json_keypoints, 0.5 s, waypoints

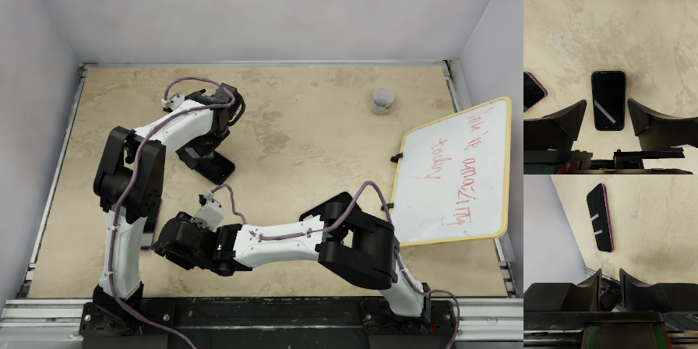R 141 231 70, 47 57 -68, -23 -67 -71, 34. L 413 174 47, 33 46 -83, 79 -62 -3, 87. Camera -157 11 957, 48 0 -88, 0 -100 0
{"right": {"points": [84.9, 162.9, 151.4, 146.8, 248.7, 88.8, 134.6, 212.7, 50.6]}, "left": {"points": [373.4, 119.2, 145.6, 455.3, 141.2, 45.2, 371.1, 207.1, 47.9]}}

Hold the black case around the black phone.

{"right": {"points": [85.5, 161.8, 150.7, 147.4, 248.5, 89.2, 135.2, 212.6, 50.3]}, "left": {"points": [373.7, 121.7, 138.0, 457.0, 141.2, 38.1, 373.2, 208.6, 39.3]}}
